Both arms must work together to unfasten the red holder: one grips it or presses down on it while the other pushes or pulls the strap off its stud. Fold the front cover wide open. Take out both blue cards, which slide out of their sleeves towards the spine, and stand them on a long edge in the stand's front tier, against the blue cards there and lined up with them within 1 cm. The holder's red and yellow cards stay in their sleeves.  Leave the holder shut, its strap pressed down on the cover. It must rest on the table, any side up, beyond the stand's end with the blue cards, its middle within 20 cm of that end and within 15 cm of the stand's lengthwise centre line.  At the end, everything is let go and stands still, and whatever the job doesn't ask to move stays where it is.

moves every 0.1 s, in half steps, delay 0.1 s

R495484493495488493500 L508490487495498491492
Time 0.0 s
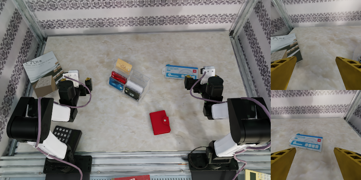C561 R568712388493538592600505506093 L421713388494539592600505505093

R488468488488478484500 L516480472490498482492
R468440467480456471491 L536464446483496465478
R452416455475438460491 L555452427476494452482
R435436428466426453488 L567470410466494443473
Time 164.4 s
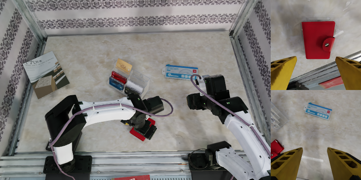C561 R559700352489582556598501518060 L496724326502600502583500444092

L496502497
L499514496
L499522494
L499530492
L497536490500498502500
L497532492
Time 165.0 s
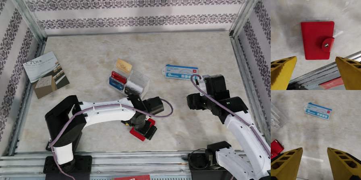C561 R559700352489582556598501518060 L496725326502600502583499444092

L497532495
L496534497497496504500
L494540497497496504500
L492544497497496506500
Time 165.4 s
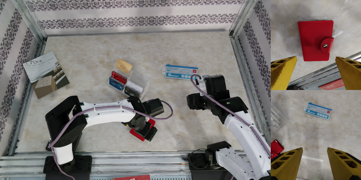C561 R559700352489582556598501518060 L497726326504600503582499443092

L490542497497496508500
L490536497497496508500
L489536494497496508500
L489536494497496508500
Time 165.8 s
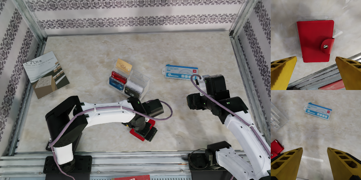C561 R559700352489582556598501518060 L497727326504600503582498443092

L487534494495496509500
L489532494495496509500
L489528494497496508500
L492518497
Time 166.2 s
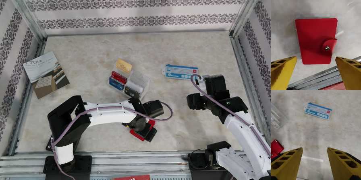C561 R559700352489582556598501518060 L496729325502600502583499444092

L496508499
hold
hold
hold
